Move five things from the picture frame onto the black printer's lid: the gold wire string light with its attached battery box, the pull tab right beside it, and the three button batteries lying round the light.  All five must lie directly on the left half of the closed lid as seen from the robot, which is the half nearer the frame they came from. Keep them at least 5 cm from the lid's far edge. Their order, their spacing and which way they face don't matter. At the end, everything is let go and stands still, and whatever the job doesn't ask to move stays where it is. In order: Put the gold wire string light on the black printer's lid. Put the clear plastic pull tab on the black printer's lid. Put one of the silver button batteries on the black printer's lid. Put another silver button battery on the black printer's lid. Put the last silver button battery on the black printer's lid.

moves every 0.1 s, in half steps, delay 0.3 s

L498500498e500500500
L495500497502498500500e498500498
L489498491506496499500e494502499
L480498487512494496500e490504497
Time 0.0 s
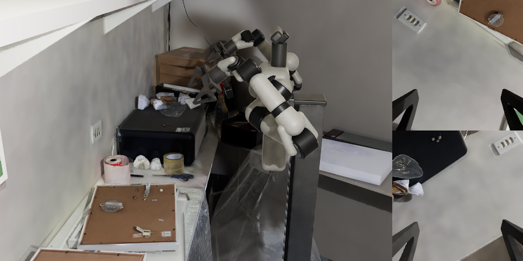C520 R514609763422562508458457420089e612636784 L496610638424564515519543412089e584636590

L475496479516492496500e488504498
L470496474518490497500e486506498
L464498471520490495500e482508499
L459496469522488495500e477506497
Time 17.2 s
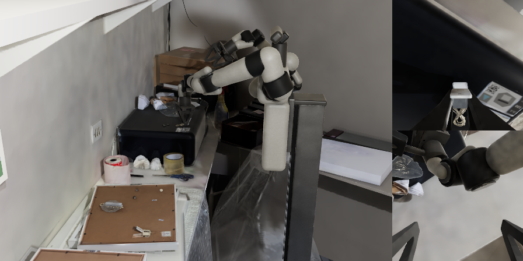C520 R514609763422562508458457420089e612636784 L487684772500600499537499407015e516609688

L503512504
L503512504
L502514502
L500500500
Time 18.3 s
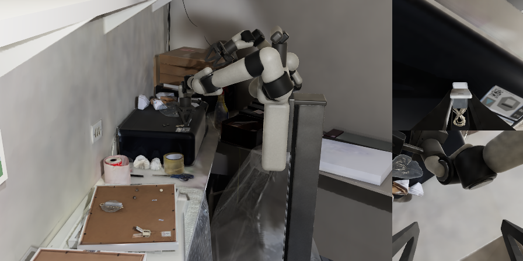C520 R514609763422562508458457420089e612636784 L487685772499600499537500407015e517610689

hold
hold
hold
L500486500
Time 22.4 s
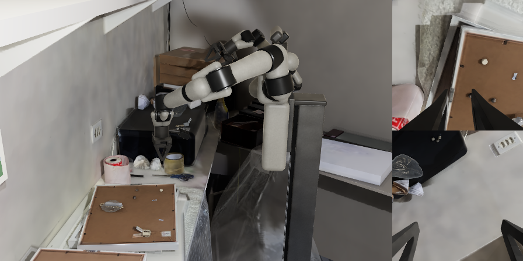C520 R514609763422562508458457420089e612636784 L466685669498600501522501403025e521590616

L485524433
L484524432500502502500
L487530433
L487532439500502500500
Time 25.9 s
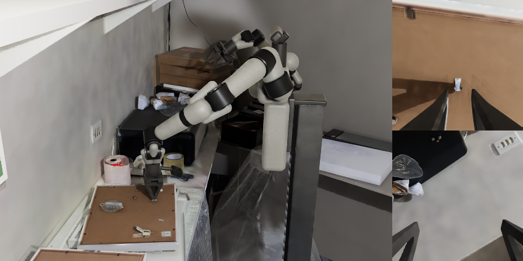C520 R514609763422562508458457420089e612636784 L460710638499600499518499402025e519605614

L503510504
L498506502
L498506502
L500508502
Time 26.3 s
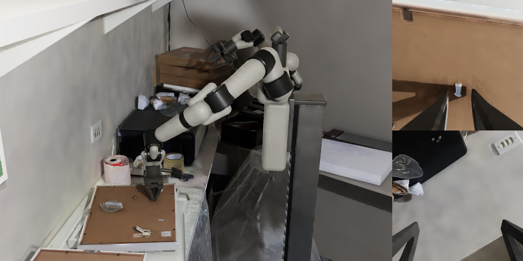C520 R514609763422562508458457420089e612636784 L461712638499600499518499402025e519606614

L503508504
L500508502
L500500500
hold
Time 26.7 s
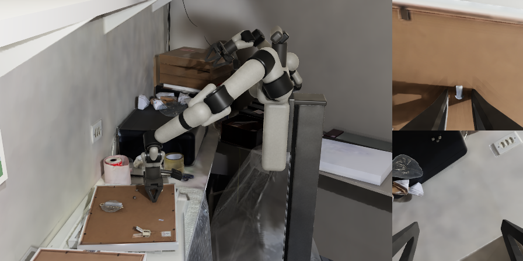C520 R514609763422562508458457420089e612636784 L460713638499600499518499402025e519607614

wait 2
L502502500500500500491
L502502500500500500491
L502502500500500500479
L502502502500500500485
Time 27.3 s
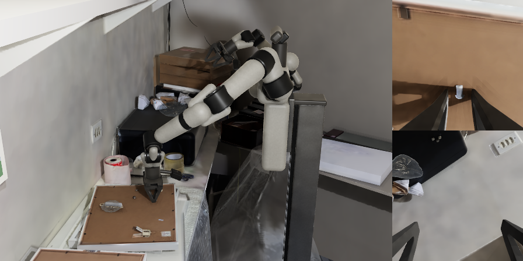C520 R514609763422562508458457420089e612636784 L460713638499600500518500402023e519607615

L502502502500500500493
L500500502500500500493
L500502502500500500493
L500486502
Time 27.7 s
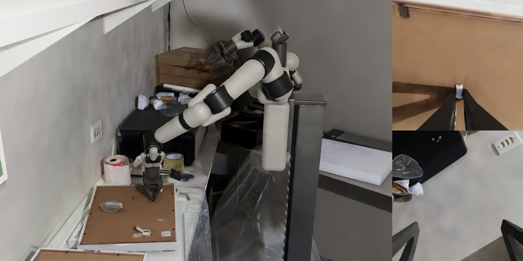C520 R514609763422562508458457420089e612636784 L460713638499600499518500402008e519607614

L502470502
L502430502
L495394491
L490374489
L495376491
L501426494
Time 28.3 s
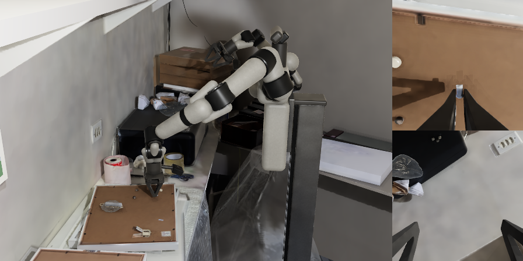C520 R514609763422562508458457420089e612636784 L461706639499600501518501402008e520602613

L501472494
L507500495
L510504497
L508502497
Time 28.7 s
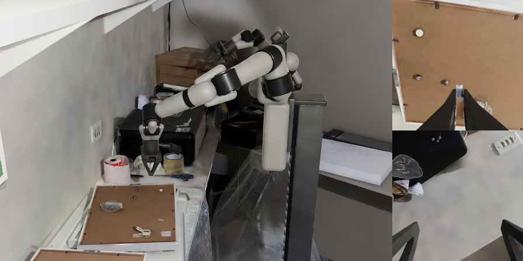C520 R514609763422562508458457420089e612636784 L458687639497600500519501402008e524591611

L508502497
L506500497
hold
hold
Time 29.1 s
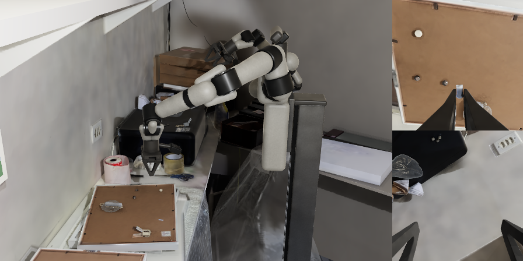C520 R514609763422562508458457420089e612636784 L459687638497600500518500402008e524591611

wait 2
L495502505e497502505
L481506523498502502493e488508512
L460510548495502509493e475516526
L441514581494500515493e463526540
L426514609493498519493e455532555
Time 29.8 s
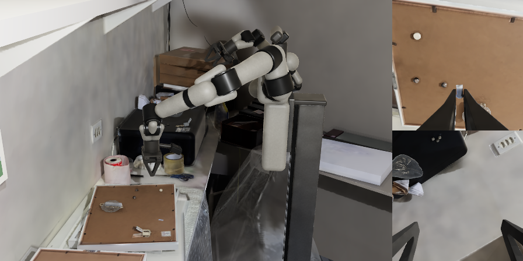C520 R514609763422562508458457420089e612636784 L459687638498600499518499402008e524592611

L424514632493498519493e449540570
L429512657495496519493e449546582
L438508680499492518493e453548594
L455502696502488516493e458548605
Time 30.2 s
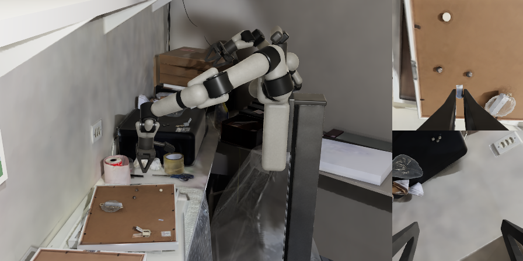C520 R514609763422562508458457420089e612636784 L449690654490599494519496402008e517596619

L474496706504486514493e467548612
L498486712507482509493e478544616
L524478713511480505493e488538619
L543472702512476498493e498532617
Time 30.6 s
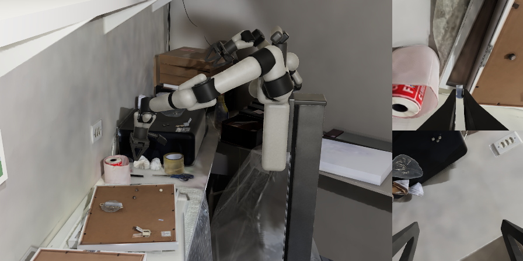C520 R514609763422562508458457420089e612636784 L438691687479597491526496404008e509605637

L561466689511476492493e508526616
L575462675512476488493e515520609
L587460657512478484493e520512598
L588460635512480482493e524506587
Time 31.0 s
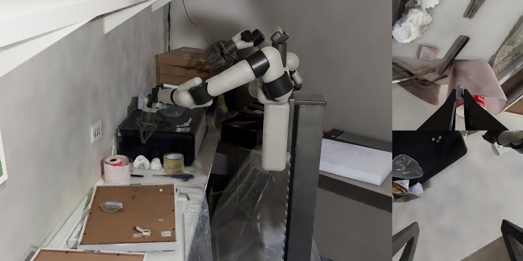C520 R514609763422562508458457420089e612636784 L443686727479598493541502409008e507612659

L582462610509482481493e524502573
L571466585508484483493e522500559
L555474561504488487493e518498542
L531484536503492492493e512498525
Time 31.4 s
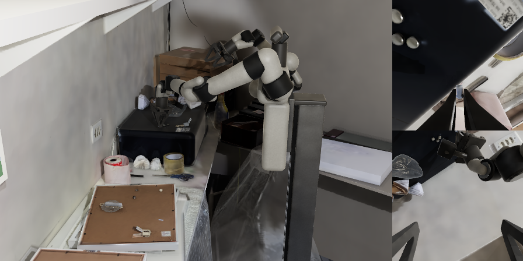C520 R514609763422562508458457420089e612636784 L460679755491600498553503415008e510614677

L510494513501494496493e506500511
hold
L495502495
L493502495
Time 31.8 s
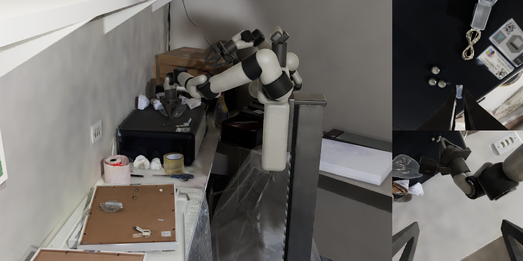C520 R514609763422562508458457420089e612636784 L470674767499600500557501418008e513614685

L494502497
L496500499
hold
hold
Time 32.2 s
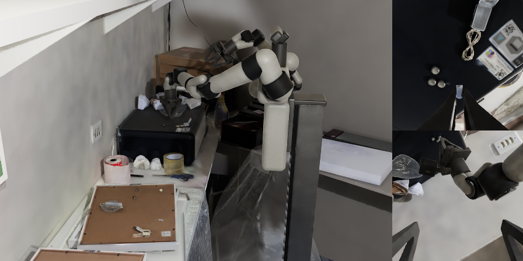C520 R514609763422562508458457420089e612636784 L470674766499600500558501419008e513614685

hold
L500528500
L500560500
L500560500
L504538501
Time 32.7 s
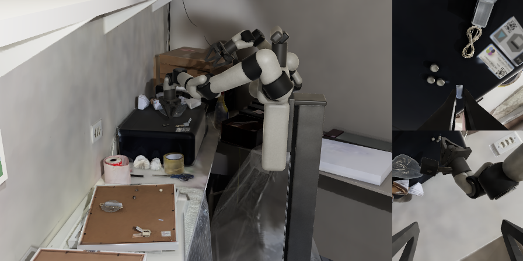C520 R514609763422562508458457420089e612636784 L469675766499600500559500420008e513614685

L503516510e506486511
L504510512503506504493e506482513
L501502506500504502514
L501498504500502502513
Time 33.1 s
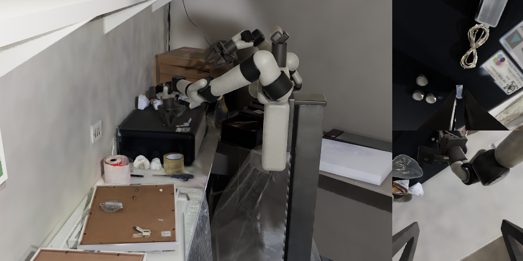C520 R514609763422562508458457420089e612636784 L469684765501600499561499421008e514617687

L500500502500502502511
hold
L501498504
L501498504
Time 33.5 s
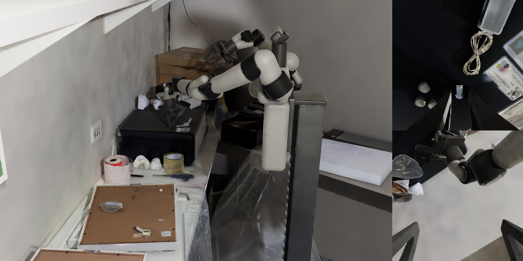C520 R514609763422562508458457420089e612636784 L469685766500600499560500420019e515615688

hold
L500480502
L498462500
L492456475500498500508
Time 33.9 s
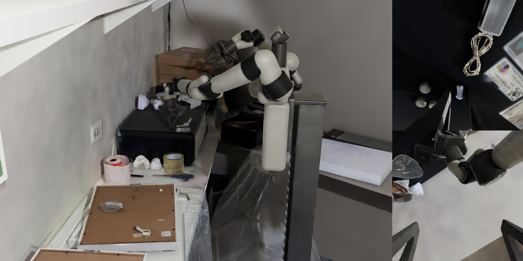C520 R514609763422562508458457420089e612636784 L469685766499600500560500420019e515615688

L488462445498494498508
L476480418496492499505e469478424
L471492409496492501500e473472425
L470494415498492502500
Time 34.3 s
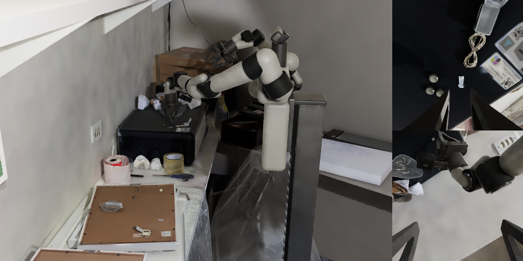C520 R514609763422562508458457420089e612636784 L470678766499600502558503419024e513613684

L472492419498492502500
L474502419498492500500
L476506418498492500500
L476508418498492500500e495476438
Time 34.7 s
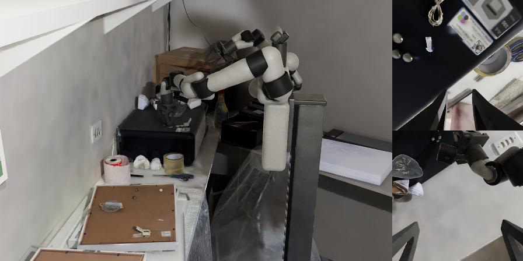C520 R514609763422562508458457420089e612636784 L466675751499600501561501421027e508610669

L477508420500494502500e498472442
L475504421500494502500
L477504422
L481512422498496500500
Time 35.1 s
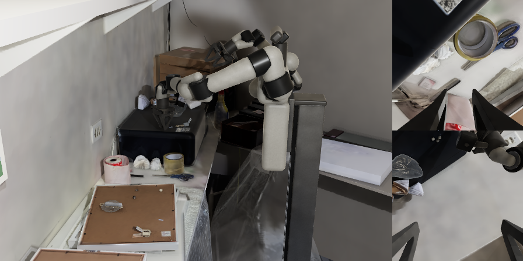C520 R514609763422562508458457420089e612636784 L463677736500600500564500423027e506607657

L481512422498496500500
L481512424500494500500
L481510424
L483512424500496500500
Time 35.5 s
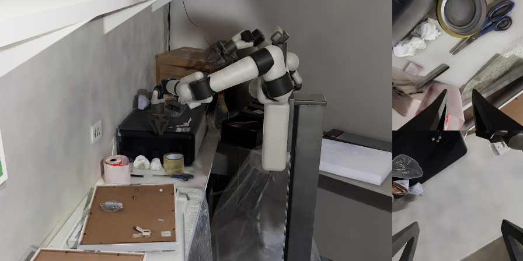C520 R514609763422562508458457420089e612636784 L459678721499600500567501425027e507605646

L485516423498496500500
L485516423500494500500
L485516423
L485516423500494498500
